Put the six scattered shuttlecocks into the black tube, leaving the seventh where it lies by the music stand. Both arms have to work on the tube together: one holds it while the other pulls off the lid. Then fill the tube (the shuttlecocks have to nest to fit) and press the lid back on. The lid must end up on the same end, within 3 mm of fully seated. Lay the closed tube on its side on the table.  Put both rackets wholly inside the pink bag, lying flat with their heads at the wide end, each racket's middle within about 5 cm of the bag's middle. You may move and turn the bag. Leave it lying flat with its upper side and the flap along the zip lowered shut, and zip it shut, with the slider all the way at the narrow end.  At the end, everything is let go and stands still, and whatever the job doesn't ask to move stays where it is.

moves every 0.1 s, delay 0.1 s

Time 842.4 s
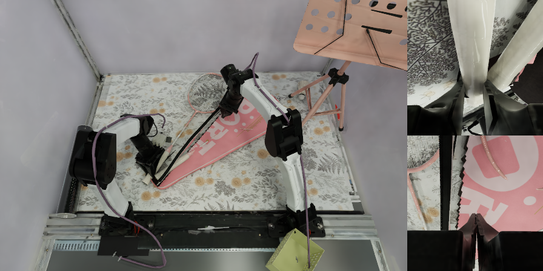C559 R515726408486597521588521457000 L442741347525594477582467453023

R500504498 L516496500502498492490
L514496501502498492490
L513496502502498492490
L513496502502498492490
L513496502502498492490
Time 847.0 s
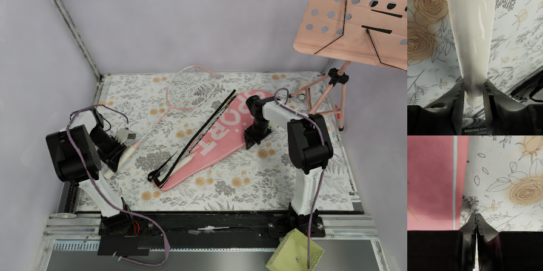C559 R542741376500600496565497424000 L405736350529593479571464440024

L495500493494501501490
L497500494496501501490
L499500496
hold
hold
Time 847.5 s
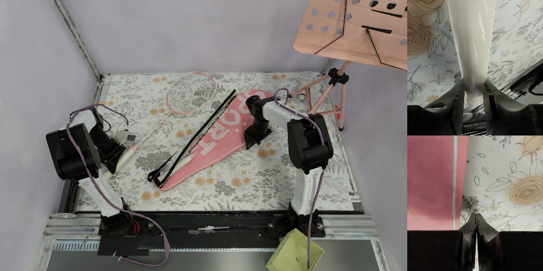C559 R542741376500600496565497424000 L404736348527593474571462440024

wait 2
L501501499499501500490
L501503497498503501490
L502505495497504501490
L503506494496505502490
L504508492495505501490
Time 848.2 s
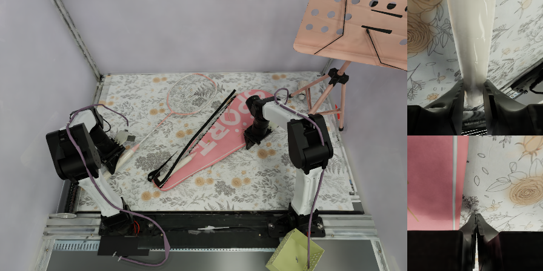C559 R542741376500600496565497424000 L403736348526593473571463440024

L506509490494506501490
L505508491495504500490
L504507493496503500490
L503505496
L503505496
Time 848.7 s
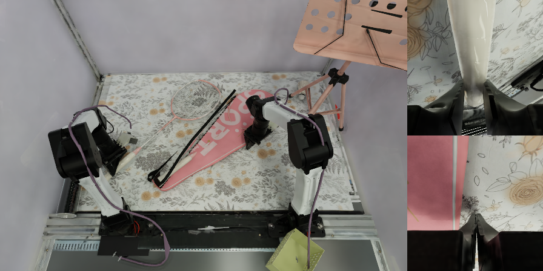C559 R542741376500600496565497424000 L404737346524592469569461438024

L503504496
L503504496
L503504497
L502503498
hold
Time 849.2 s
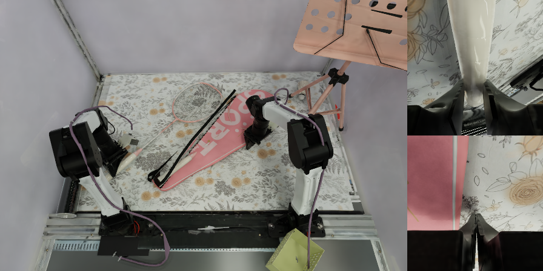C559 R542741376500600496565497424000 L405738345524591467568460438024

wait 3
L499500500501502500490
L499501498501504501490
L501500496501506501490
L502499495501506501490
L503497495502505501490
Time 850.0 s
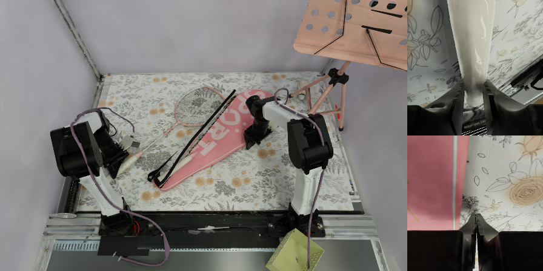C559 R542741376500600496565497424000 L405740344523591464565459437024

L503495494502504501490
L503494493502503501490
L502493496502502502490
L500494499502502502490
L499494501
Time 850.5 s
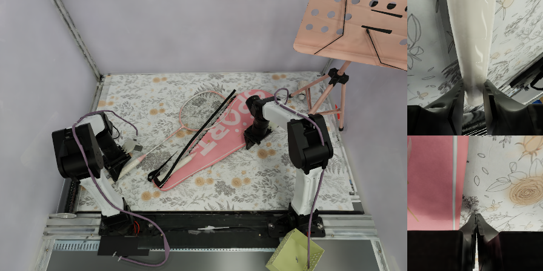C559 R542741376500600496565497424000 L407740341522590463562458434024

L499494501
L498494501
L498494501
L498495501
L500496500
L501498500
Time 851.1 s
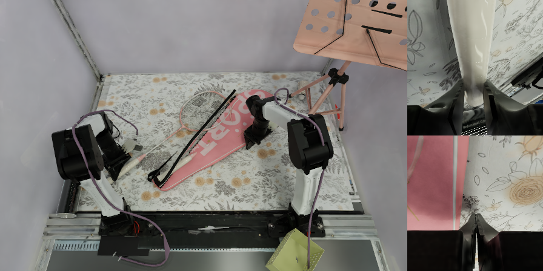C559 R542741376500600496565497424000 L406739342519592465562461432024

hold
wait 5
L503499498500502499490
L504500498500504499490
L509500496500506499490
L514500494500507499490
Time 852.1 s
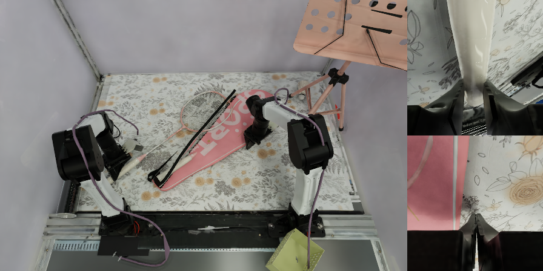C559 R542741376500600496565497424000 L407739341519591464561461432024

L519500492500507499490
L522500492501506499490
R499500503 L523501494501507498490
R499500504 L523502495500507498490
R498500504 L523502498500508497490
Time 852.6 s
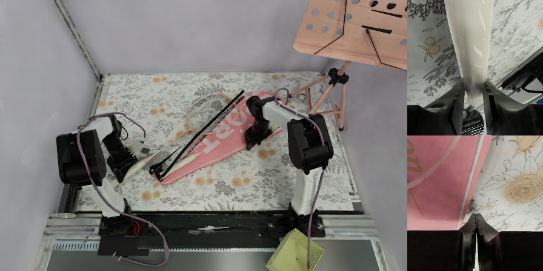C559 R543741374501600494565495424000 L413738339517592464560462430024

R498500504 L523503499500509497490
R498500504 L522502502500509497490
R498500504 L521502504500510497490
R498500504 L520502507500510497490
R498500504 L519502511500511497490
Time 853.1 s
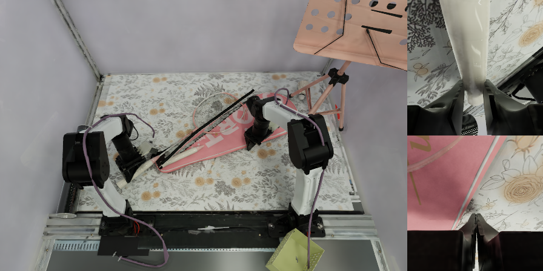C559 R543741374501600494565495424000 L421738339516592464559462429024

R498500504 L519502515500511497490
R499500503 L520503517499511496490
R499500503 L522504518499511496490
R499500502 L523504518499511495490
R499500502 L524504517499511495490
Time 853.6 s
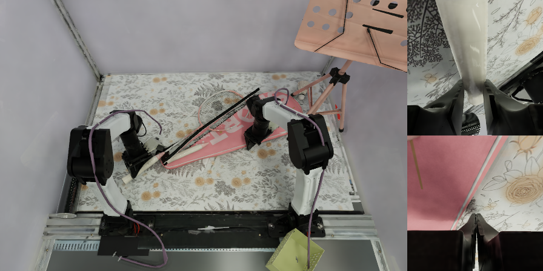C559 R543741375501600495565496424000 L426738344512592464557464427024

L525503517498510494490
L527504517498510494490
L530504518499509493490
L533504518499508493490
R500500498 L536504520500508493490
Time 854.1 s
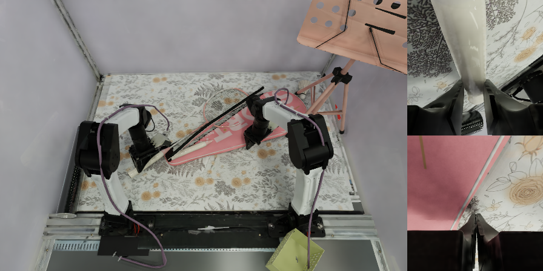C559 R542741376500600497565498424000 L431737349509592462556464425025

R501500496 L539505522500507492490
R502499495 L540506522500507492490
R502500495 L542506519500505491490
R502500494 L542506514500504492490
R502500494 L539506501500503492490
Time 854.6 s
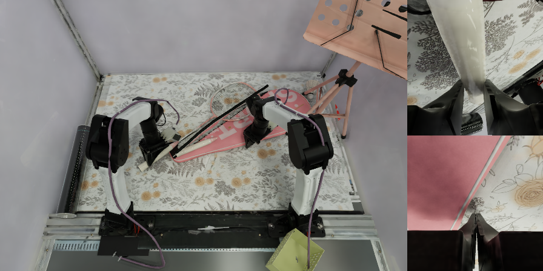C559 R542741377499600499565500424000 L440737357509592463556464425025

R502500495 L537506491500501492490
R502500497 L532506485499498494490
L524506485500494496477
L517503492502493497477
R499500502 L514501493503493497477
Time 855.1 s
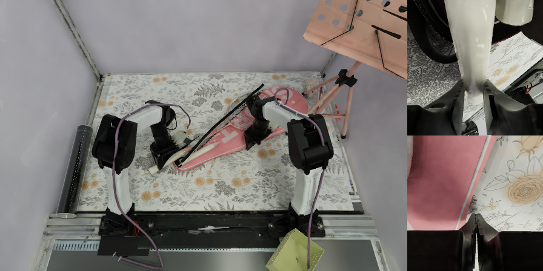C559 R542741375500600495565496424000 L451739352512591460552460424023

R499500504 L514501494503493497490
R499500504 L514501494502494497490
R499500505 L515501495502494497490
R499500505 L515502495501495496490
R499500505 L515503493501495496490
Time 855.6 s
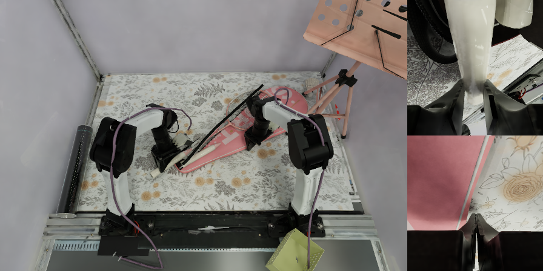C559 R543741374501600494565495424000 L452739349513592462555462426023

R499500506 L515503492500496496490
R498500506 L514503493500496496490
R498500506503500501500 L513502495499497496490
R498500506503500501500 L512501496499497496490
R498500507503500501500 L511501496499497495490
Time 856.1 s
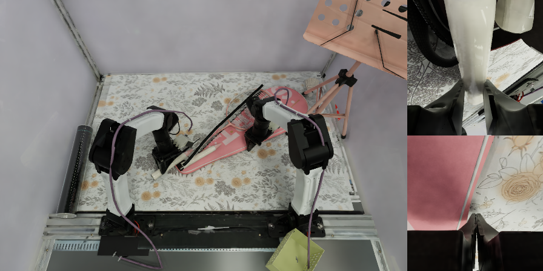C559 R543741373501600493565494425000 L453740348513592464556463426023

R498500506503500501500 L511501496499497495490
R498500506503500501500 L511501496499497495490
R498500506503500501500 L511500497499498496490
R497500506503501501500 L510499497499498496490
R497500506503501501500 L508499498499499496490
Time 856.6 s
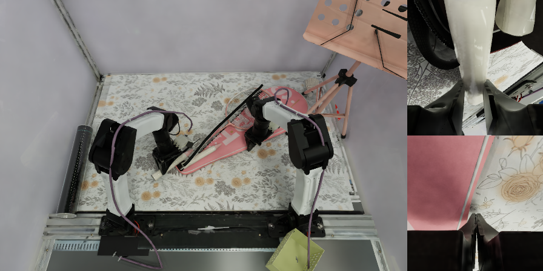C559 R543741373502600493566494425000 L454740348514592464557463427023

R497500506503501502500 L507499499499499496490
R497500506503501502500 L506499499500500497490
R497500506503501502500 L505499500
R496500506502501502500 L503499501
R496500506502501502500 L502499501
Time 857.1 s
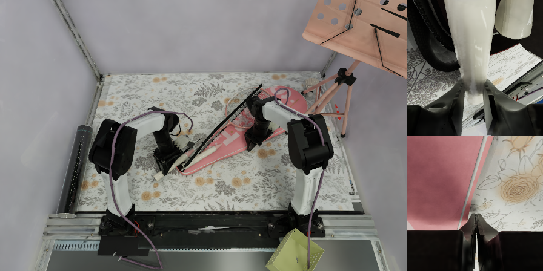C559 R544741373502600493566493425000 L456740347516592463558461428023

R496500506502501502500 L502499502
R496500506503501502500 L501499502
R496500506503501502500
R496500506502501502500
R496500506502501502500
R496500506502501502500
R496500506502501502500
R496500506503501502500
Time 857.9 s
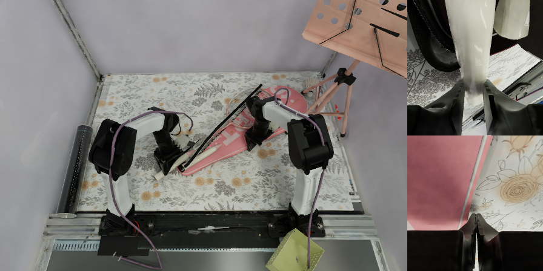C559 R544741373502600493566493425000 L456740347517592464558461428023

R496500506502501502500
R496500506502501502500
R496500506502501502500
R502497499503501502500 L494500501500502500490
R507494491502500502500 L488499500
R516493492502493502500 L482499501499503501490
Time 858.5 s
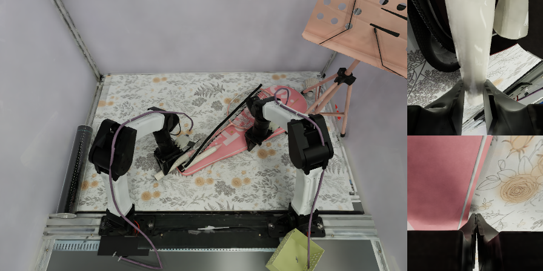C559 R544741373502600494566495425000 L456740347518592464555460427023

R524493494501485502500 L476498502499503502490
R529495496499479501500 L470499505499504504490
R532499494497474499500 L465499509499505505490
R532499492495471498500 L464500514500506506490
R532499490493469498500 L462500517500507507490
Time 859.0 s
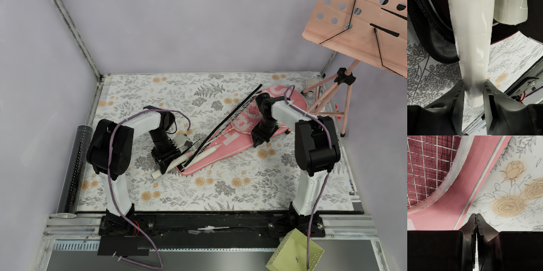C559 R550739379499600503577503437000 L454739348521590463550458425023

R534500487491469497500 L461501519499508508490
R535504483489469496500 L459504518498509510490
R535508480487469496500 L458506516497508511490
R533509478486469496500 L458506514496506512490
R525508475485476496500 L461506509496504512490
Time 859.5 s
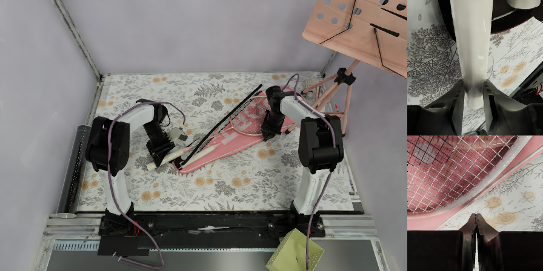C559 R561737386500600509594504465000 L448737356522591465543459420023

R522507473485478497500 L466506504496503512490
R520506472485480497500 L470506499496502512490
R520507471484482497500 L473506498496501513490
R519507471484485497500 L473506498496501513490
R515509471484488498500 L473506498495501513490
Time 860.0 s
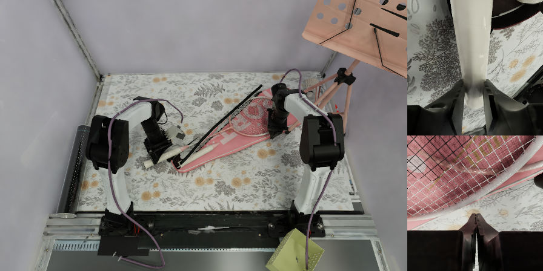C559 R567737389500599511599501488000 L446737358521591464541459419023

R511510472484490498500 L474505498496500513490
R509511473484492498500 L476504496496500512490
R508512475484493498500 L479501494496499512490
R507511473484494498500 L483500494497499511490
R507510471484496499500 L487500495498499509490
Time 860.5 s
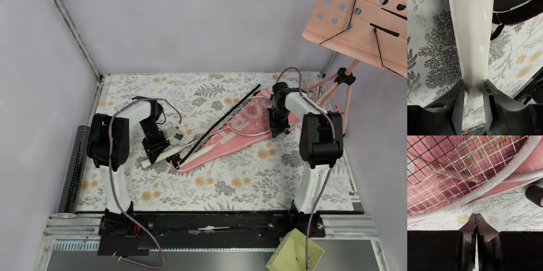C559 R569738392501599510600499498000 L442739358518591462541458419024

R506508469484497499500 L491500497499499507490
R506507469485498499500 L494500499500499505490
R505507469485499499500 L497501501
R505507469485499499500 L500502502
R505506469485500499500 L502502502
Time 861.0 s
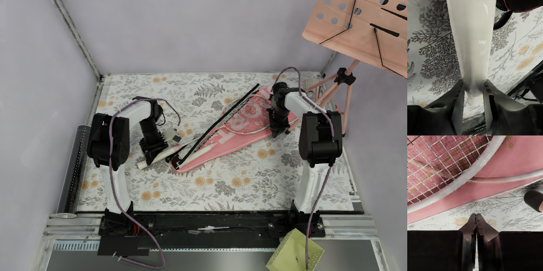C559 R569740392501600509600499501000 L439738357510591460545460420024

R504504472487500499500 L503502502
R502501476489500499500 L503502502
R501499481492500499500 L503502502
R501499486494500499500 L503502502
R500500490496500500500 L503502502
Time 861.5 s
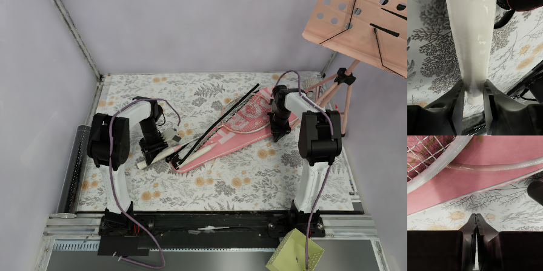C559 R570741386502600500600498501000 L439738357510591460545460420023

R500500495 L502502502
R500500497 L502502502
L502501502
L502500502
L502500502
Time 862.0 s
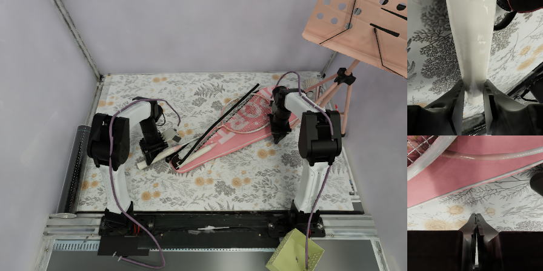C559 R570741384502600497600498501000 L439739357510591460545460420023

L501500502
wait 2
L501500501
hold
R500500502
R500499502
R500500502
R495499509
R491498515
R485497519 L495500504500501499490
R480497520 L489500509500503500490
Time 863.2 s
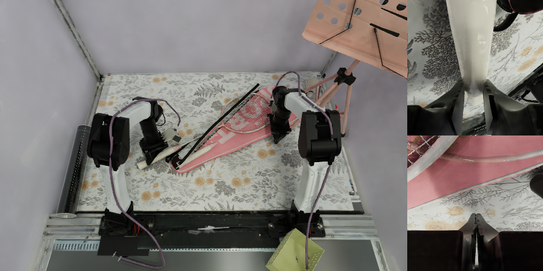C559 R570741386502600498600498501000 L439739357510591461545461420024

R476498516 L484500514500504500490
R474499512 L479499518500504500490
R474500512 L477497519500504500490
R475500513 L476496517499504501490
R475500513 L477495516498504501490
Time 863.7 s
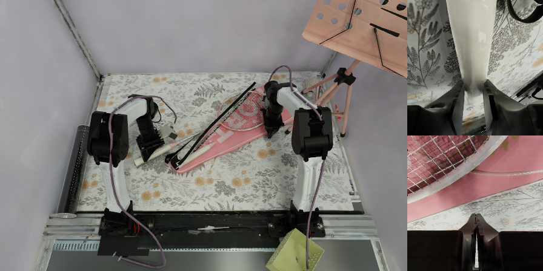C559 R563740392502600498600498503000 L434740362510592462544461419024

R474500514 L478495516498504500490
R474500514 L477495515498504500490
R474501513 L477495514498504500490
R474501513 L477494512498504501490
R474501512 L477494512498503501490
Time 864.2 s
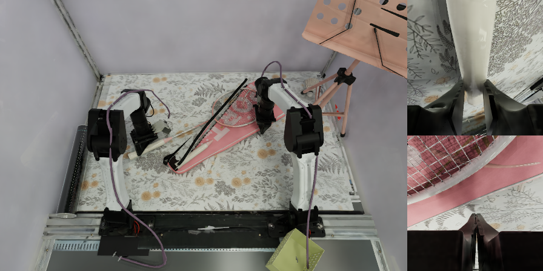C559 R556740397502600499600498502000 L426740369509592462542462418024

R475501512 L478494509498503500490
R476501510 L479495508498503500490
R479502508500502500500 L482495505497502500490
R484502505 L488495503498502500490
R486501504 L490495502498502500490
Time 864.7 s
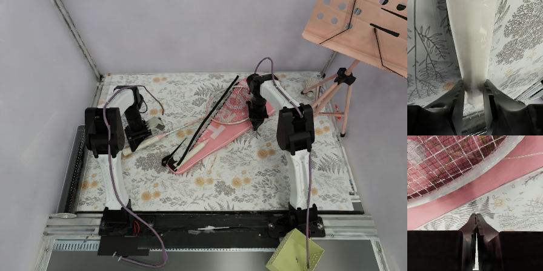C559 R549740401502600499600498502000 L420740373509592462541462417024

R486501506501502501500 L490495502
R485501507502502501500 L489495503
R484501507503501502500 L488496504
R483501509504501502500 L488496504
R485501509504501502500 L491495502
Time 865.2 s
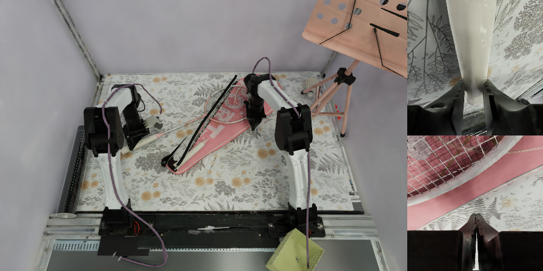C559 R547740401502600499600498502000 L417740375509592462541462417024

R488501508503502501500 L493495500
R489501508503502501500 L495495498
R490501508503501501500 L496495498
R490500508503501502500 L496495498
R490500508503501501500 L496495499
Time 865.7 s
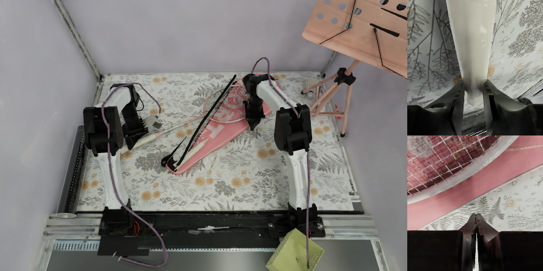C559 R546740401502600500600498501000 L416740376509592462541462417024

R491500507 L496496499
R494501505 L497498499
R497502502 L499499498
hold
hold
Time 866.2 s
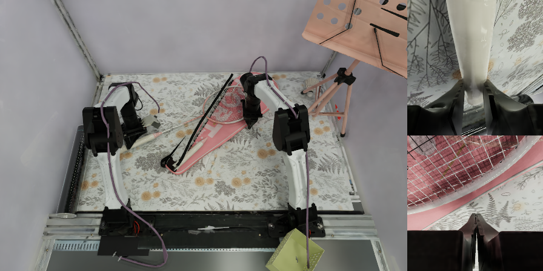C559 R543740403501600502600499501000 L415739375508591460540460417024

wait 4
L507501498500498500490
L514501495500496500490
L519501491500495500490
L523501489500494500490
L525499489501494501490
L525495490502494501490
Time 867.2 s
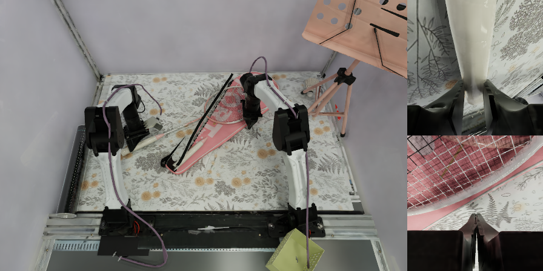C559 R543740403501600502600499501000 L418741373510590458541458419024

L527493491503493501490
L528493494503493500490
L529494496503493500490
L529494497503493499490
L523495498504494499490
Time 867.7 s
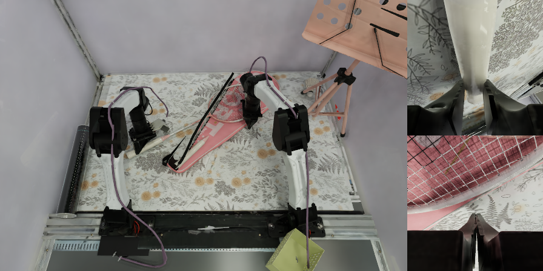C559 R543740404501600503600499501000 L426741370509590457545458421023

L522494498504494499490
L521494499504494498490
L521494500504494498490
L518495500504495498490
L517495501504495498490
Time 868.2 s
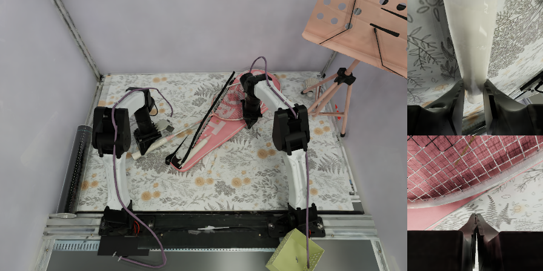C559 R543740404501600503600499501000 L431741369510590457548458423023

L517495501504496498490
L518494501504496498490
L519495500504496498490
L517494501504496498490
L514494501504497498490
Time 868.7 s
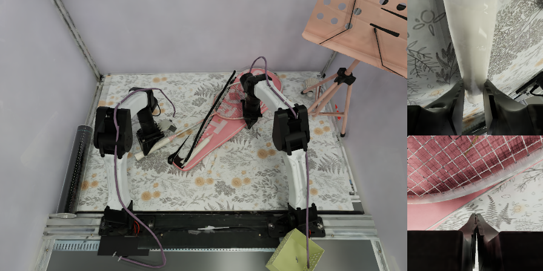C559 R543740404501600503600499501000 L434741369511590457549458424023

L511494501504497498490
L509494502504498498490
L509494502504498498490
L509494502504498498490
L508495502504498498490
L506496502504498498490
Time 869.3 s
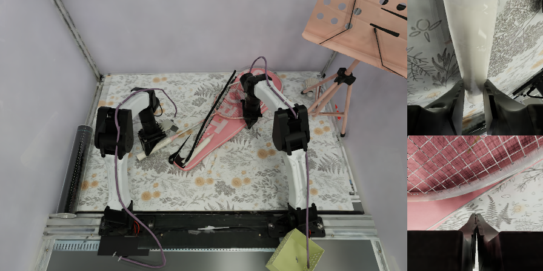C559 R543740404501600503600499501000 L436740368511590458550459424023

L504497504503498498490
L503499504503499498490
L502501503
L500501502
hold
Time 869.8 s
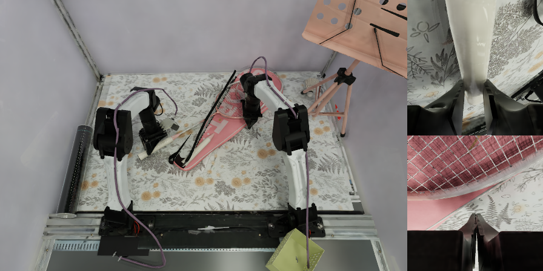C559 R543740404501600503600499501000 L437739369513591461551460424023

hold
L498500499
L498500499
L498500499
L498500499
L498500499
L498500499
hold
R510494494
R519489488
R530488498504500500500
R537481515510500501500
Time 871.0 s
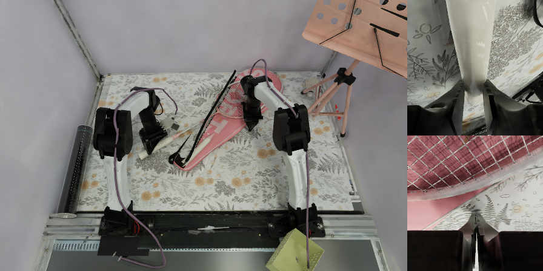C559 R545742400502600499600498501000 L438739370514591462551460423023

R541478531515500501500
R541482536516499500500
R539484536516498499500
R537484537517498499500
R528483531514498499500
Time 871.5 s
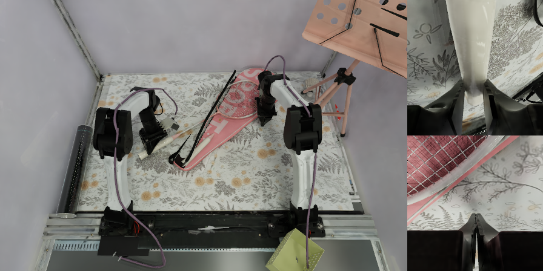C559 R560741408500600509600500499000 L437739370513591462550461423023

R529483533515498499500
R531482536515498498500
R535482542517498498500
R529483537516499499500
R529489539515499498500
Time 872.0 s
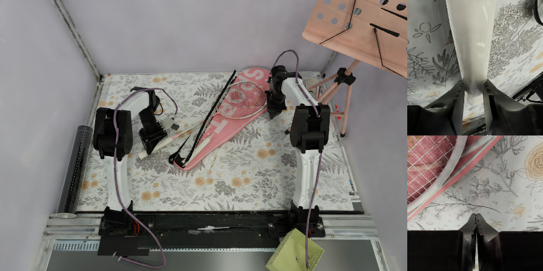C559 R572737420501597524600499499000 L437739370513591462550461423023

R527495539515498498500
R521496536513498498500
R518500538513499498500
R515502539513499498500
R508503539512499498500 L508500499499498500490
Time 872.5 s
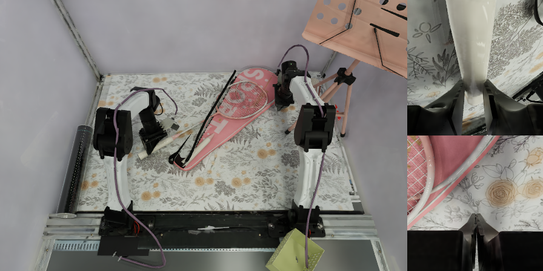C559 R579737428503594533600497499000 L437739370513591462550461423023

R504503536511499498500 L515500499499496500490
R503499528508500499500 L521500499499495500490
R503497520506500499500 L526500500499494500490
R502495514505500499500 L527500502499493500490
R502495510504500499500 L527500504500493500490
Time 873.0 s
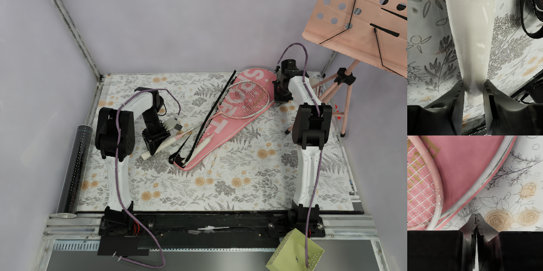C559 R580739436503592540600497500000 L441739369513591461552461424024

R502496509504500499500 L527502506499493499490
R502496509504500499500 L528504507499493498490
R502496509504500499500 L528505510499494498490
R502496507503500499500 L528507512499494498490
R502497505 L528507514498495498490
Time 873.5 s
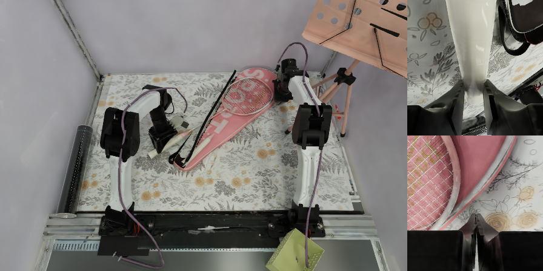C559 R580738438503591542600497500000 L449737370512592463555463426024

R501499503 L528507514498495497490
L526507513498495497490
R501502499 L523507510498495497490
R501502498 L521506508498495497490
L517507506498495497490
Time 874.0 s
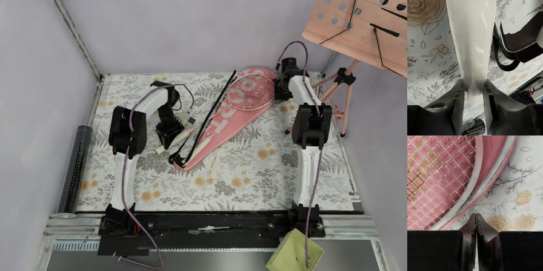C559 R580738439503590543600496500000 L456737375513592463557463427024

L516507506498496497490
L516508507499497497490
L517508509499497497490
L518509509499497497490
L517508508499497497490
